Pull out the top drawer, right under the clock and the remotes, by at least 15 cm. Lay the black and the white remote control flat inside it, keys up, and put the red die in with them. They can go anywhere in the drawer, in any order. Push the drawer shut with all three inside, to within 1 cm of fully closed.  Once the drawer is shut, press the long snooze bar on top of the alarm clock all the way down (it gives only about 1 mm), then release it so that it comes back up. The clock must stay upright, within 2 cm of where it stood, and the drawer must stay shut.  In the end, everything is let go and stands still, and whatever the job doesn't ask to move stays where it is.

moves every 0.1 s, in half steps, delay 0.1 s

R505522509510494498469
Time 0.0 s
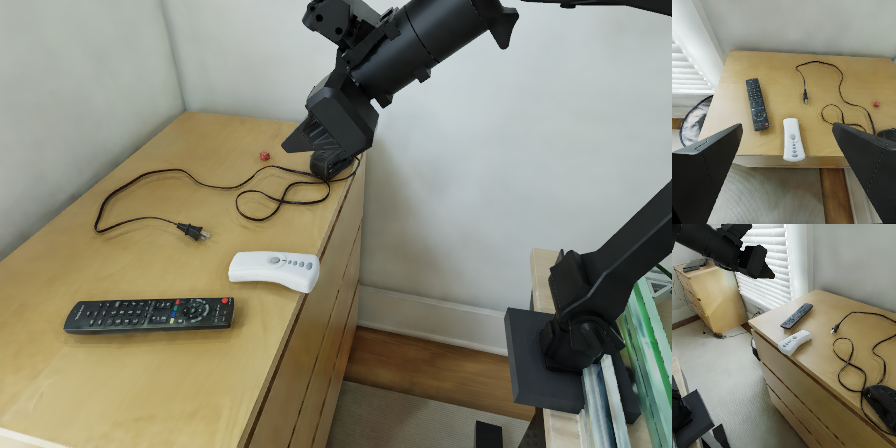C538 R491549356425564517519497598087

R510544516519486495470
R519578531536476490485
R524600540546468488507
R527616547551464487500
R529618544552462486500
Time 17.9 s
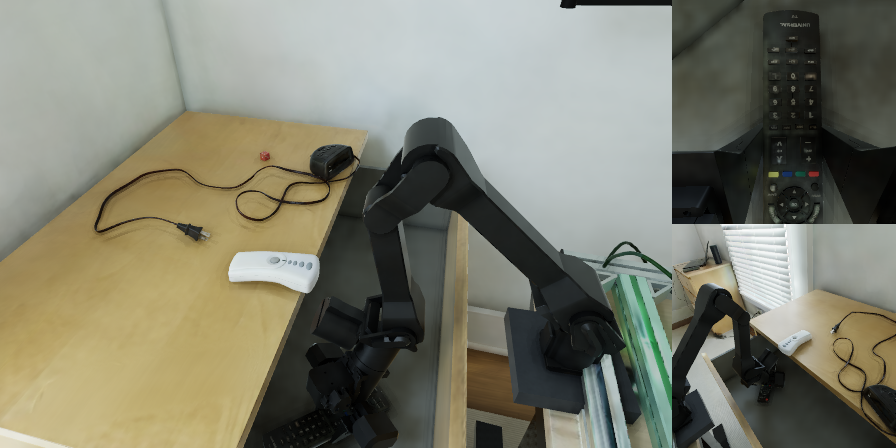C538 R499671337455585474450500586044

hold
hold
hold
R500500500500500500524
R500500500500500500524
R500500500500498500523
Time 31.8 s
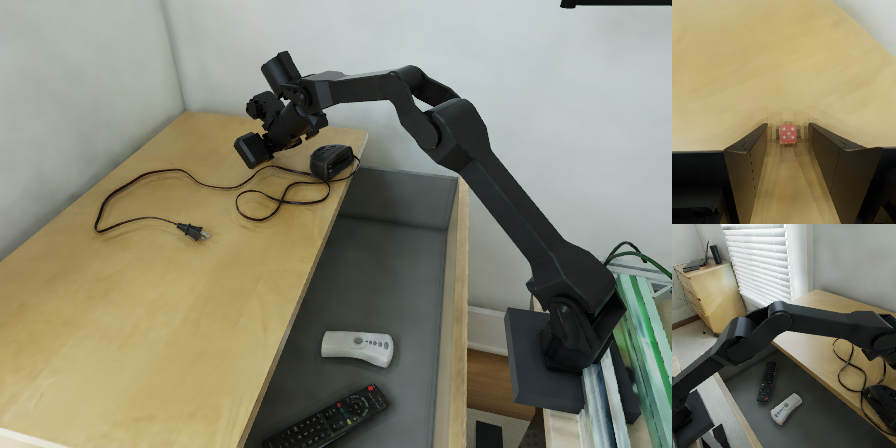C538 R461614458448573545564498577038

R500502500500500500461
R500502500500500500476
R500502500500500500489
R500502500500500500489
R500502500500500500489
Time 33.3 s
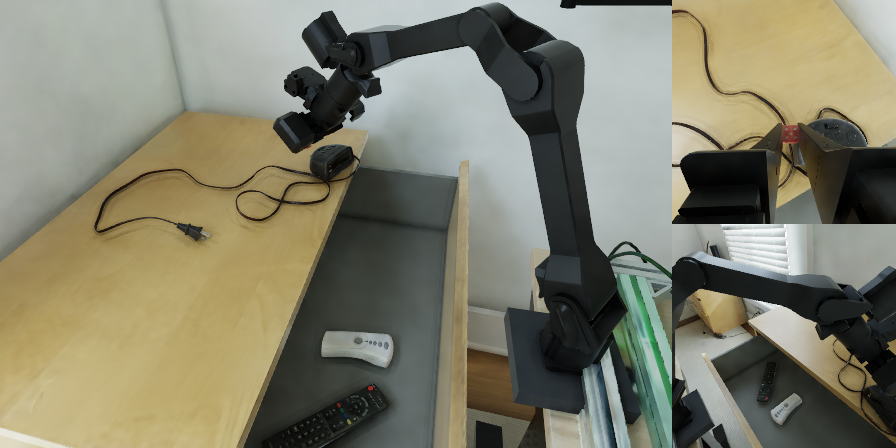C538 R484596438453579539562498578011

R604502409492496488490
R604502409492494488490
R597510414492494488490
R591516419492494488490
R574538434493496489490
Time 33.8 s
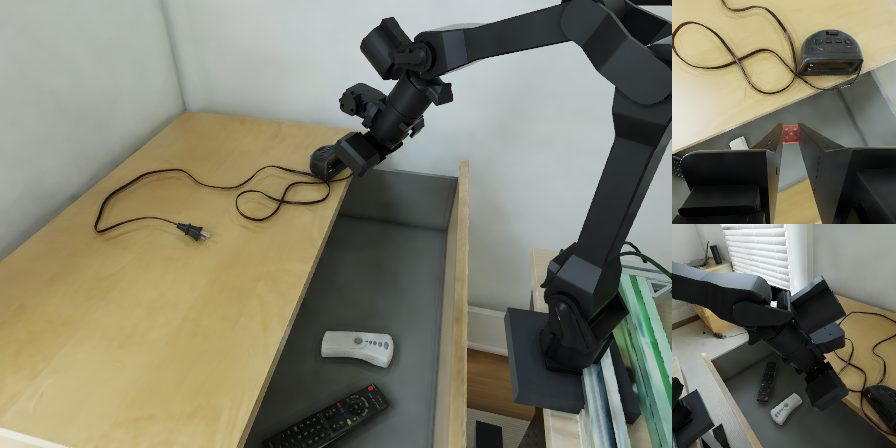C538 R512597413461587530558498581011

R558556447493498492490
R538586466495498493490
R522602479
R508622491497498497490
R497632497
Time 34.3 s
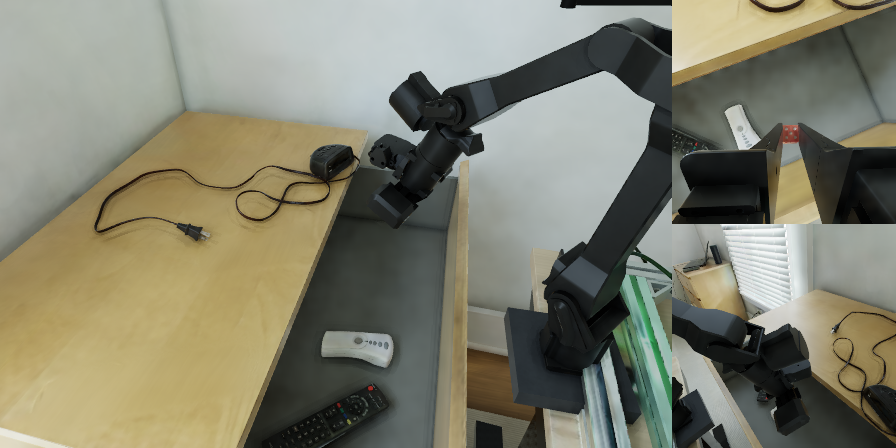C538 R524616402466591525557499582011

R494636501498498496490
R494634501
R496632502500498497490
R496634502497498497490
R496608502
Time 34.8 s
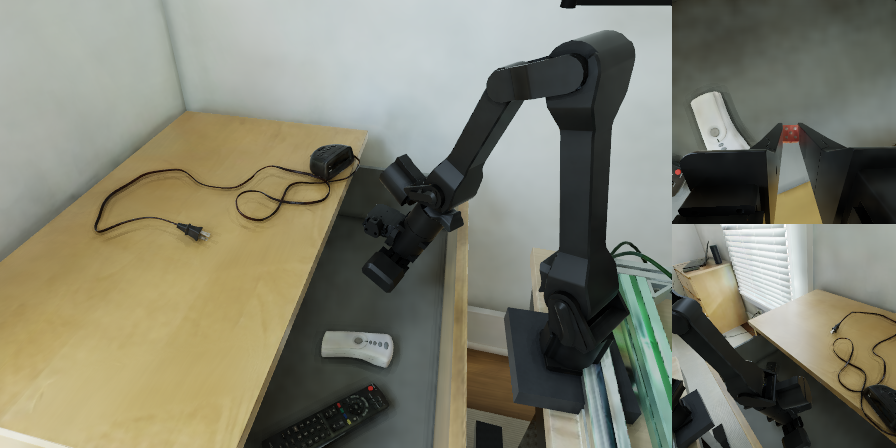C538 R524649401468592523556499583011

R496584502
R495564503500500500490
R496556502
R496540502
R496530502
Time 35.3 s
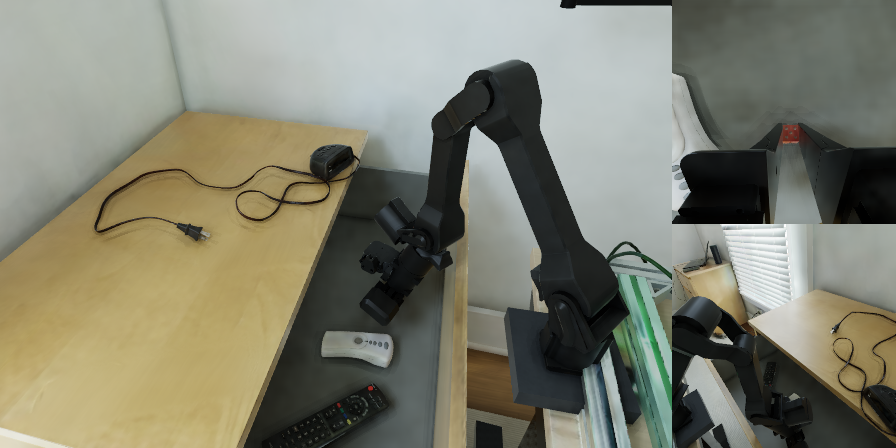C538 R523669401469593521555499583011

R496516502
R499504502
R497498503
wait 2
R499498502500498500522
R499500502500498500522
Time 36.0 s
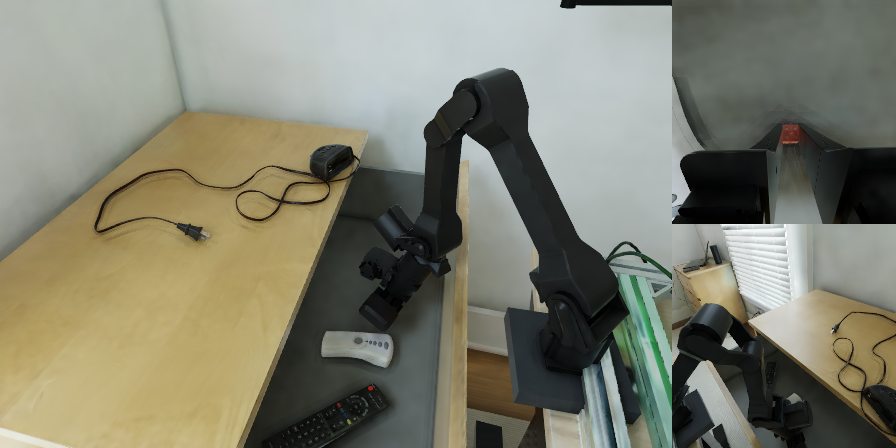C538 R523672401469593521555499583011

R499498502500500500520
hold
hold
hold
R504476498500500497500
R508450496498500496500
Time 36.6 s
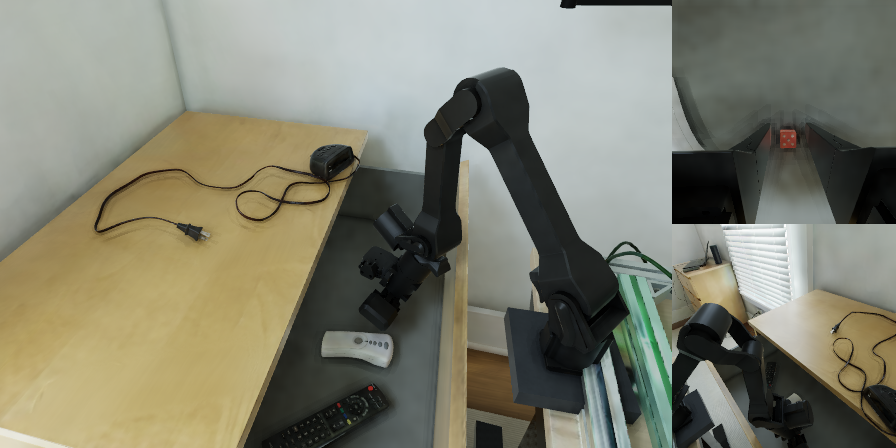C538 R523671401469593521555499584033

R514406496495498493500
R519378492493498489500
R521360493493496489500
R522356495493498489500
R527360491493498489500
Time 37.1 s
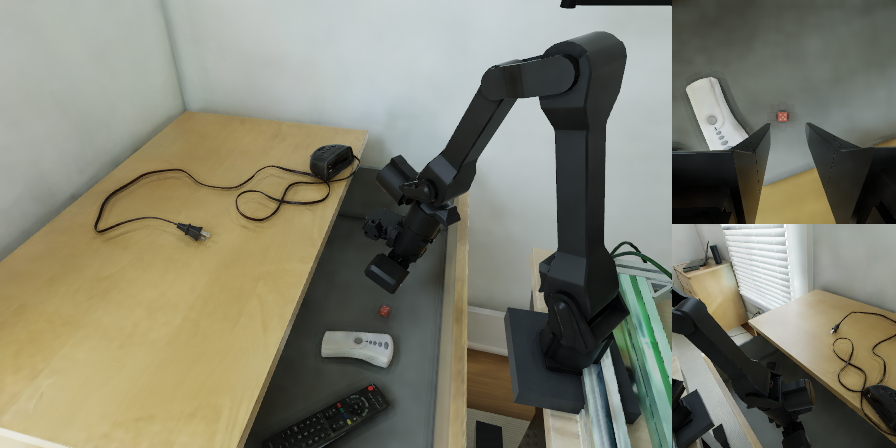C538 R526644400475595516553500585033

R534370486493498489500
R556396478495496491474
R573420469495494491474
R601456458496494492488
R618478449497494495507
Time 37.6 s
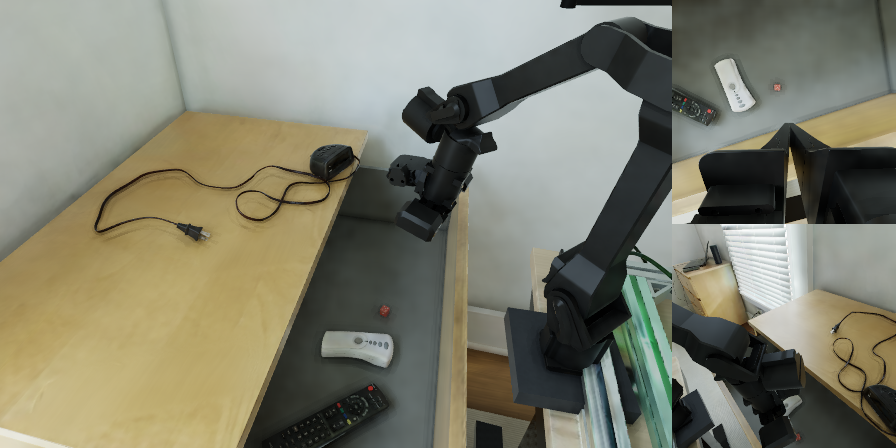C538 R540617396483598511551500586001

R618502449497494495500
R608510451498494496500
R569540468
R534566483
R507570495
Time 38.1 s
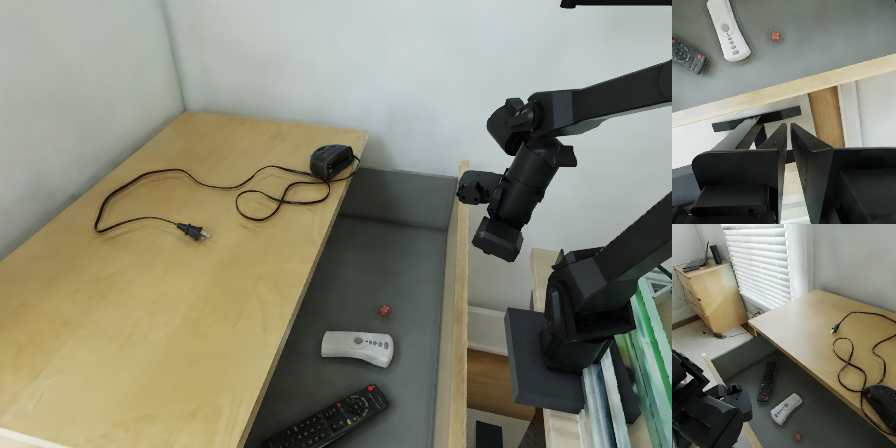C538 R563620385484598508546500589004

R496562499
R483538502
R476520504
R478506505
R483502505
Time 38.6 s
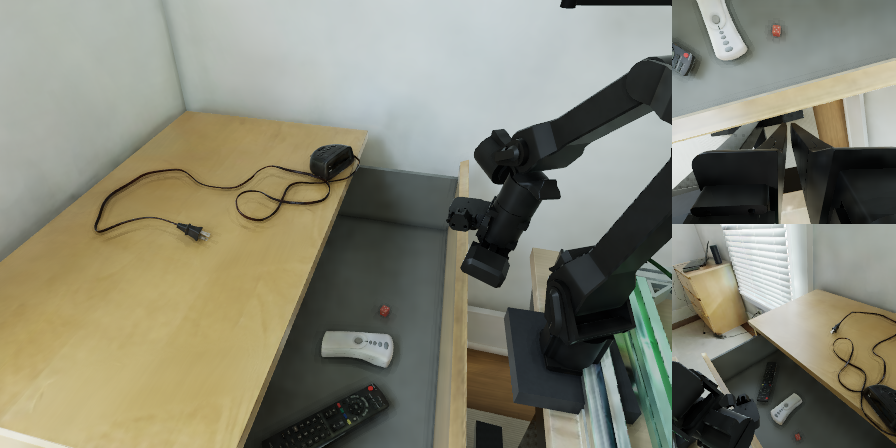C538 R560631385484598508547500588004

R486500504
R486500504499500502500
R475500506502498507500
R465500508505496509500
R450500511506496512500
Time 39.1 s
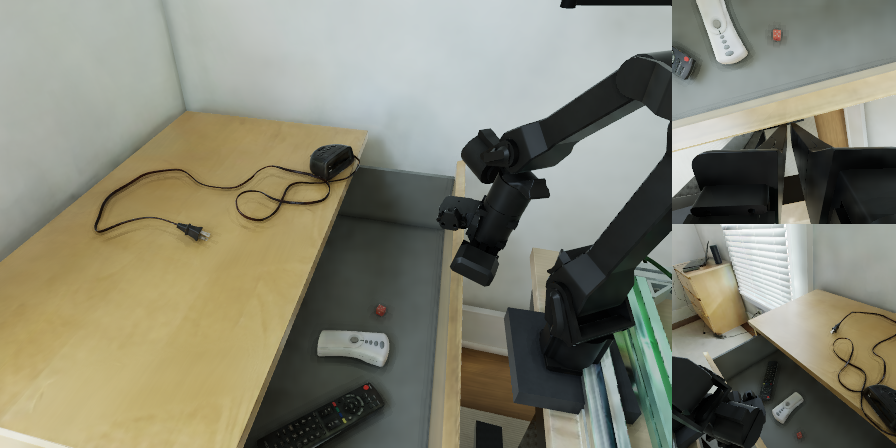C538 R556631386483598509546500589004

R438498517506496515500
R424498518509496518500
R414498521511494522500
R407498523511492524500
R402498524510492526500
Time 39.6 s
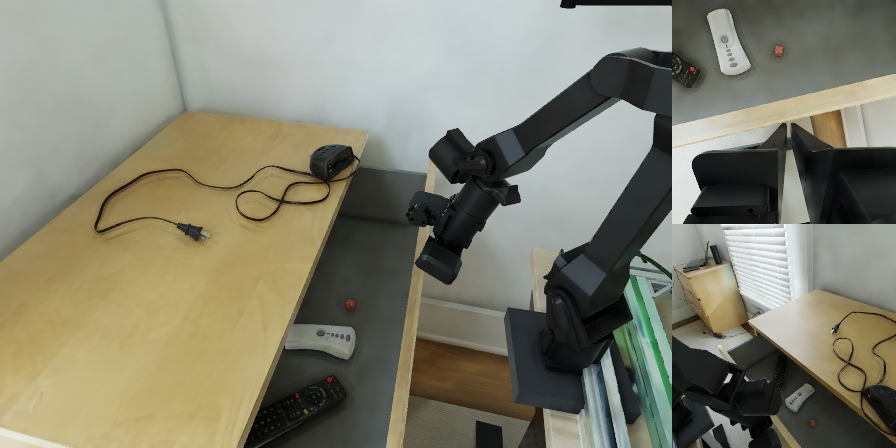C538 R539631390469594515543500590004

R400498525511494524500
R400496525511494524500
R400498525511492524500
R400496525510492526500
R412496524510494523500
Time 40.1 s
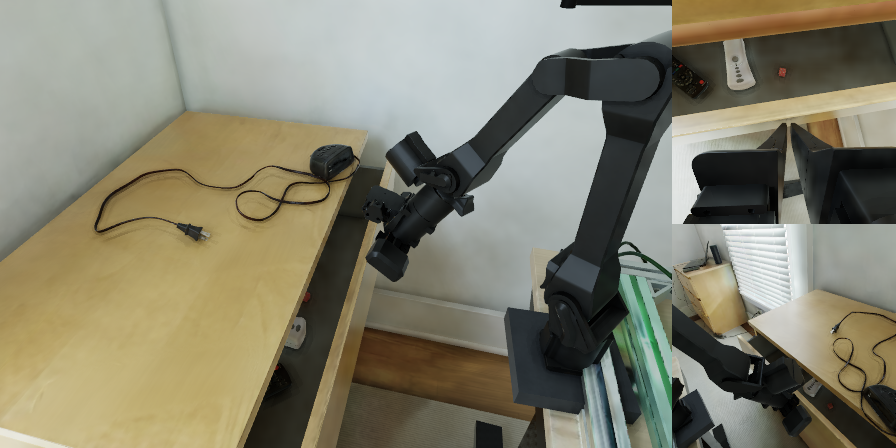C538 R518632396452585520537499593004

R423498520507496521500
R443498513506496515500
R458498510504496511500
R479498507
R490500502
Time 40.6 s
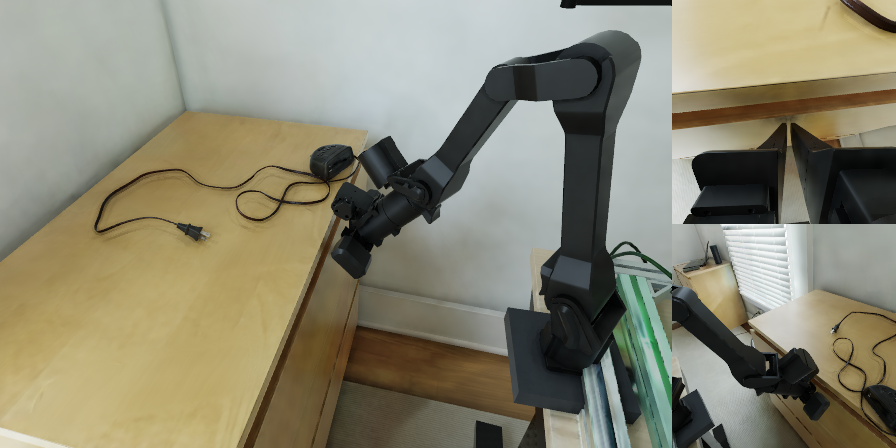C538 R500632401438575523534499594004

hold
hold
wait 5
R518488497
R537474492
R538444500
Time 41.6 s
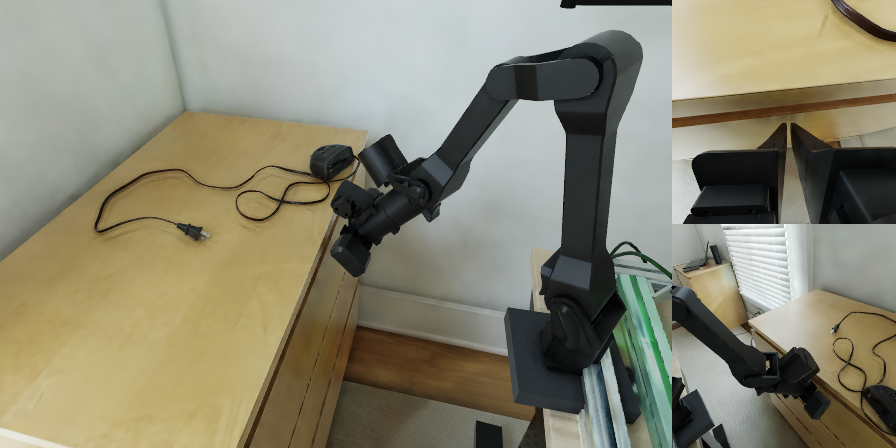C538 R501630401437574523534500594004

R525420510
R514390527
R509376533
R506392556497506495500
R504418578493512487500
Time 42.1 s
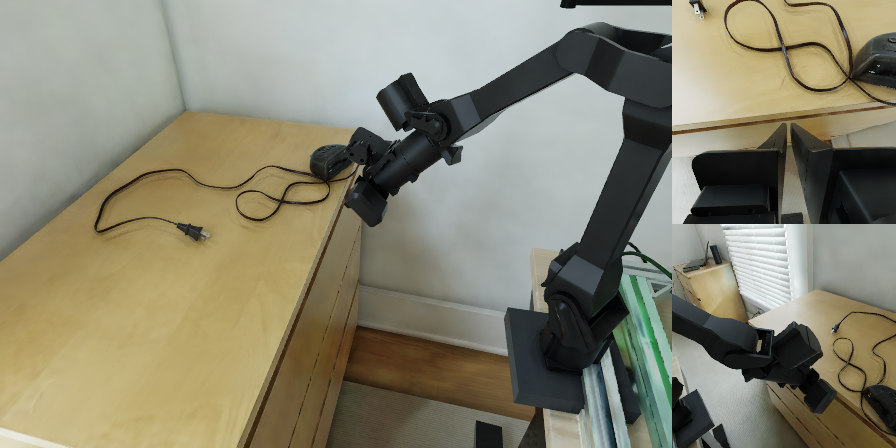C538 R505607407438575523534500594004

R502452607489520476500
R501476627485526468500
R501490621485526470500
R502492607487522474500
R500494574491514482500
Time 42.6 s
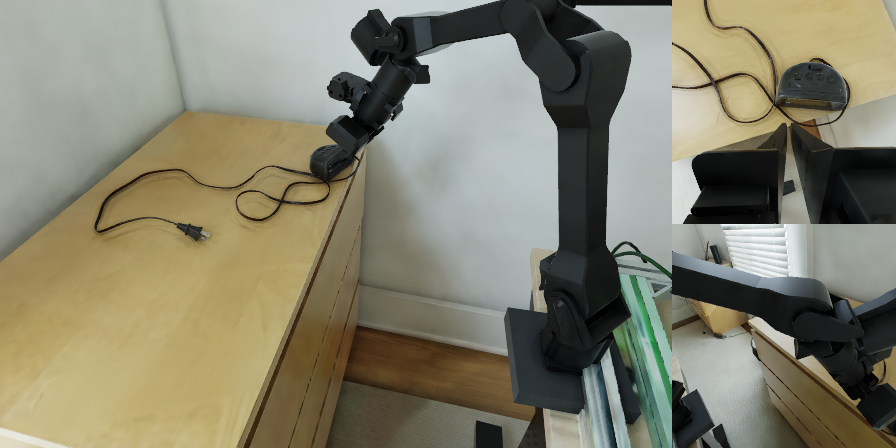C538 R505598434459588523550500587004

R501494550493510487500
R501500524495506493500
R502500507
hold
hold
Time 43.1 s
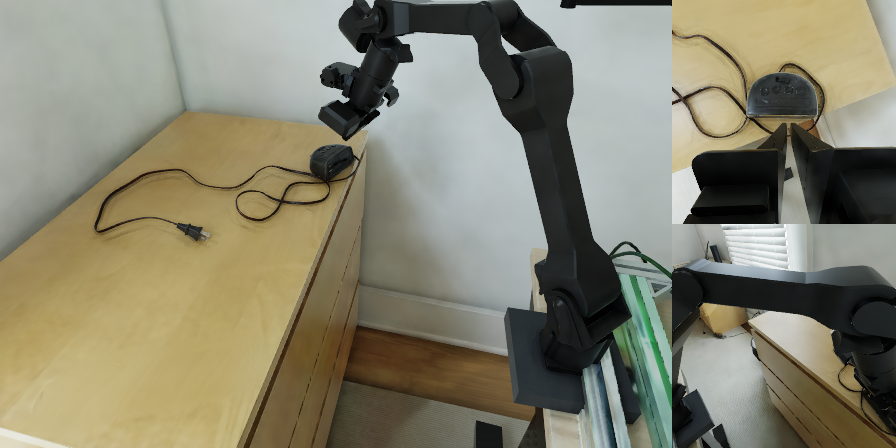C538 R505597443468592522555500583004

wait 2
R482508509503500503496
R465514521505502507500
R460520524505504507500
R465522521503504505500
R482524513
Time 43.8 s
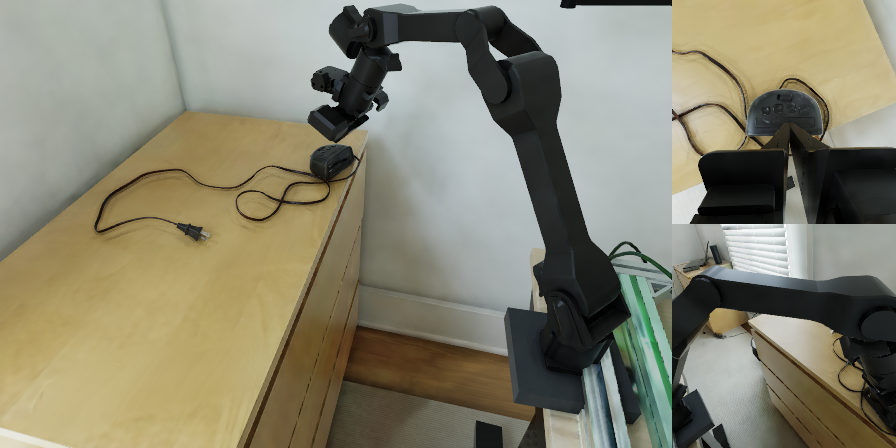C538 R500600446465591524556500583000

R493526505
R501522498
R503518497
R503514500
R503516500
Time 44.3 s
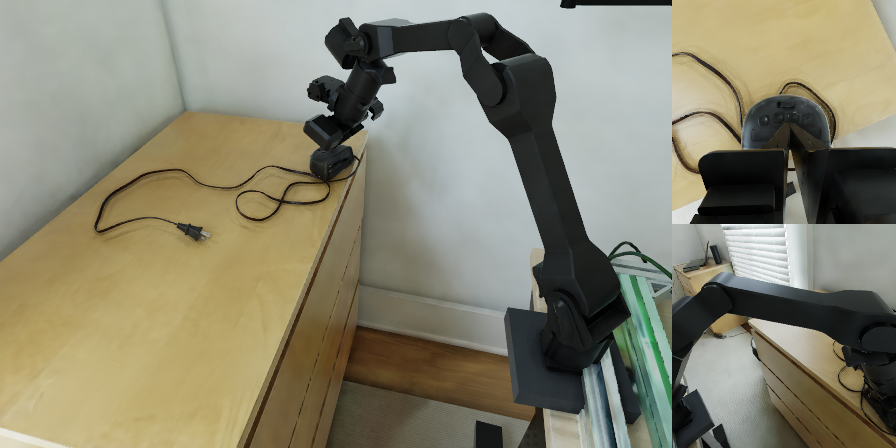C538 R497605447464590526557499582000

R503512500
R504510498
R503510497
R501510498
R501510498
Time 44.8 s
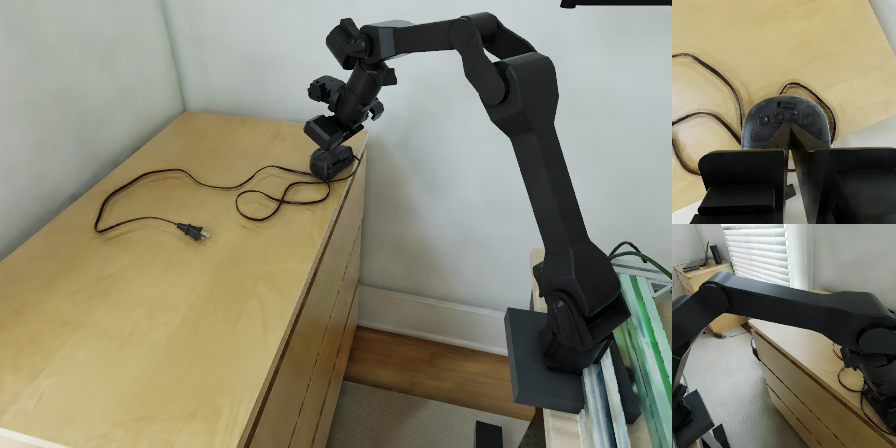C538 R497605447463589527557499582000

R503510500
R503510500
R504510498
R501510498
R503490497
R504470498
R509450495498500499540
R515434491500500500540
